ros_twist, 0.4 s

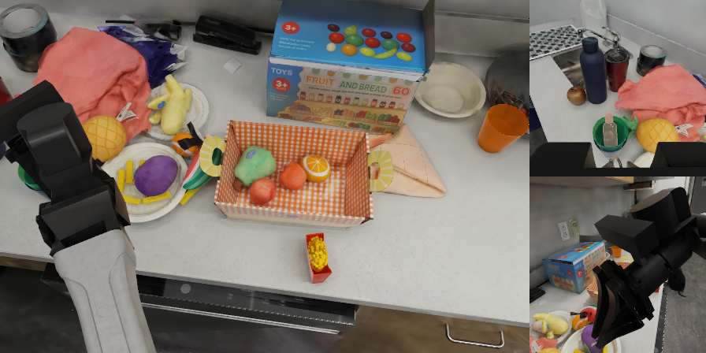R 461 348 212, 56 72 -40, 79 -61 1, 15. Camera 156 -1 769, 50 6 -86, 13 -99 0

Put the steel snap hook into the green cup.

twist: {linear: {x: 0.048, y: 0.111, z: -0.038}, angular: {x: 0.07, y: -0.06, z: -0.16}}
gripper: {position: 0.000}
